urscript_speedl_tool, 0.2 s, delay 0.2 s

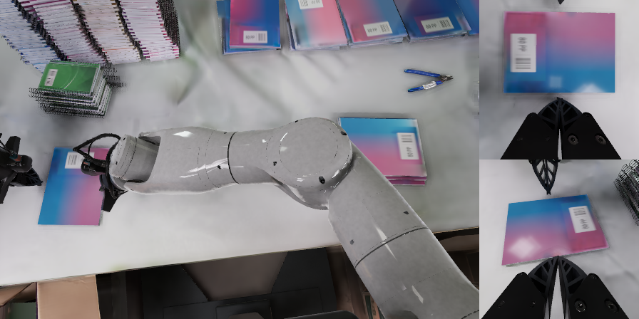R -308 793 244, -56 82 10, 18 0 98, 0. L -482 792 250, 21 98 -1, -1 0 -100, 0. Camera 815, 0 93 36, 100 0 0

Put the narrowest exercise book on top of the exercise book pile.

speedl(in_tool([0.002, 0.001, 0.016, -0.01, 0.00, -0.02]), a=5) # right
rq_move(255) # right
speedl(in_tool([0.006, 0.000, 0.011, 0.00, 0.00, 0.00]), a=5) # left
rq_move(255) # left
